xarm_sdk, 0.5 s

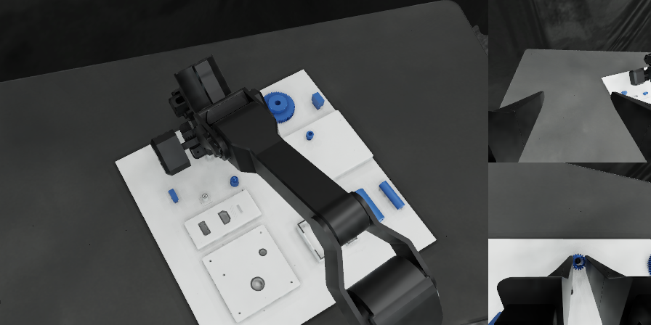R 571 -68 42, 55 15 -82, 27 -96 1, 13. L 354 252 291, 78 -1 -63, -1 -100 0, 86. Camera 156 -34 759, 43 -11 -90, -26 -97 -1
right.set_servo_cartesian([570.9, -67.9, 41.5, 179.4, -34.7, 15.9])
right.set_gripper_position(129)
left.set_servo_cartesian([354.0, 252.0, 291.4, 179.6, -50.9, -0.1])
left.set_gripper_position(848)

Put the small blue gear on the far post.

right.set_servo_cartesian([570.9, -68.0, 31.0, 179.8, -34.6, 15.4])
right.set_gripper_position(93)
left.set_servo_cartesian([353.9, 251.9, 291.3, 179.5, -50.9, 0.0])
left.set_gripper_position(850)
